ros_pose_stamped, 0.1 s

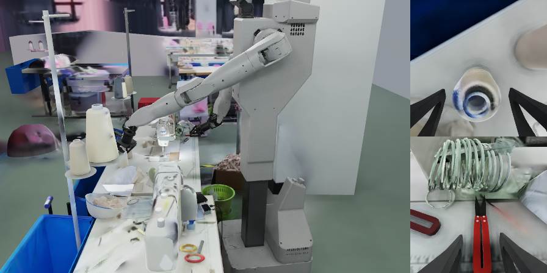R 324 -536 13, 87 -11 -48, -13 -99 0, 44. L 767 -80 78, 31 -23 -92, -59 -81 0, 81. Base. Camera 585 1871 879, -14 -93 -34, -99 15 0
right_pose: {position: {x: 0.3238, y: -0.5356, z: 0.0132}, orientation: {x: 0.858, y: -0.056, z: 0.510, w: 0.033}}
right_gripper: {position: 0.0442}
left_pose: {position: {x: 0.7671, y: -0.0805, z: 0.0781}, orientation: {x: 0.932, y: -0.305, z: 0.187, w: 0.059}}
left_gripper: {position: 0.0813}
base: {forward: 0.0000, left: 0.0000, turn_left: 0.000}

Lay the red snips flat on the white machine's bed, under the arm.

right_gripper: {position: 0.0422}
left_gripper: {position: 0.0824}
